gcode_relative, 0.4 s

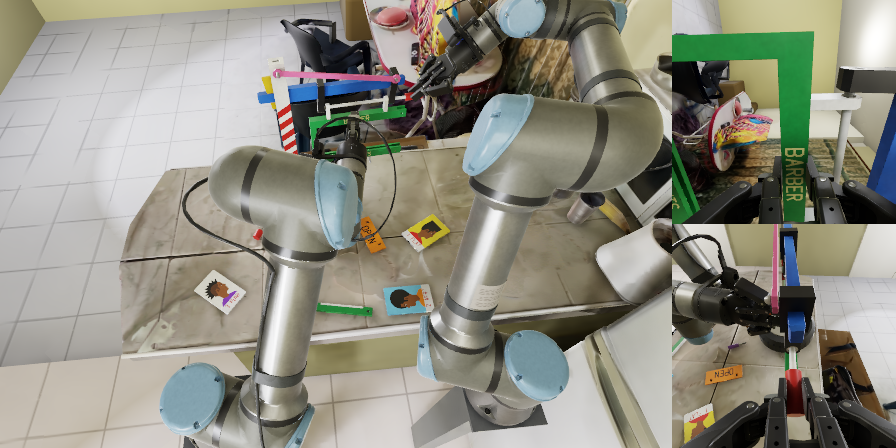R 659 -207 304, -6 73 -68, 100 8 0, 18. L 639 -50 251, 99 -17 -1, 1 0 100, 25. Camera -155 49 945, 56 -3 -83, -9 -100 -3

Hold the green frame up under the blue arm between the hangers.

T1 G91 G1 X-0.3 Y3.6 Z-0.5 A0.0 B0.0 C0.0 S0.0
T2 G91 G1 X-0.1 Y-0.1 Z0.3 A0.0 B0.0 C0.0 S0.3
